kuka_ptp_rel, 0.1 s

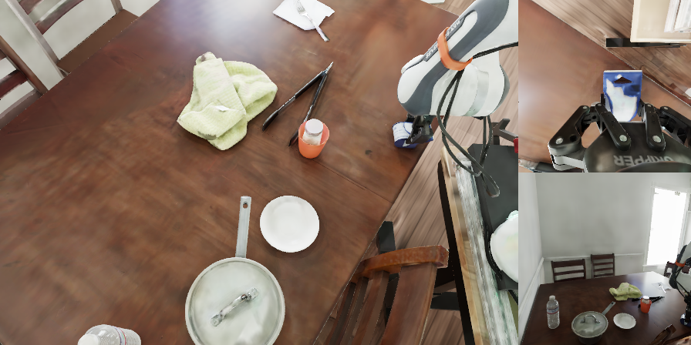R joints -44 18 -8 -156 38 173 -89, 186 -322 35, 0 0 -100, -1 100 0, 53. Camera 539 233 825, 4 -46 -89, -100 -8 0

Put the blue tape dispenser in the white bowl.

PTP_REL {A1 2.82, A2 -2.18, A3 -3.38, A4 -0.87, A5 -2.68, A6 -1.42, A7 2.21}
GRIP(13.6)
